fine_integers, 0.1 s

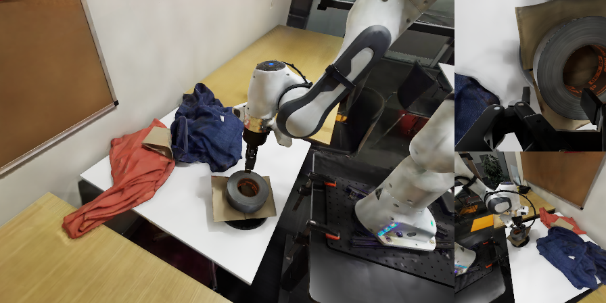R 444 -28 172, 1 1 -100, -15 99 1, 60. Camera 408 506 719, 15 -71 -69, -96 -28 8
44392,-2758,17168,-2327,31266,155,5960

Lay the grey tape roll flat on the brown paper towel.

43620,-3082,22007,-2732,31331,-44,5993
